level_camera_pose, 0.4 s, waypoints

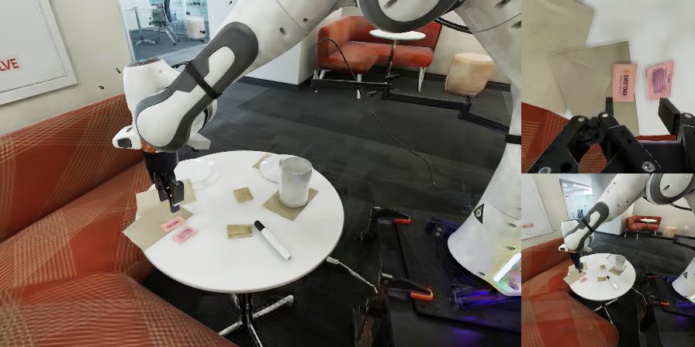R -228 483 569, -2 100 -1, 68 1 -74, 50. Camera 566, 0 57 82, 100 -1 0
R443621392498600499568501426050

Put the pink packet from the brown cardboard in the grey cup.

R442622394500600500569500427050
